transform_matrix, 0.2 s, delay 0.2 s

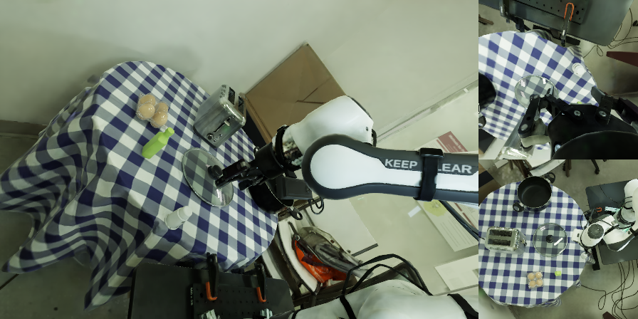R 333 147 179, 5 0 -100, -27 96 -2, 88. Camera 7 538 493, 63 -65 -43, -17 -66 73
matrix: -0.960 -0.274 0.052 0.333 -0.275 0.961 -0.003 0.147 -0.049 -0.017 -0.999 0.179; gripper: 0.088

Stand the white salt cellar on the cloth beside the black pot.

matrix: -0.966 -0.258 -0.001 0.309 -0.258 0.966 -0.006 0.189 0.003 -0.006 -1.000 0.098
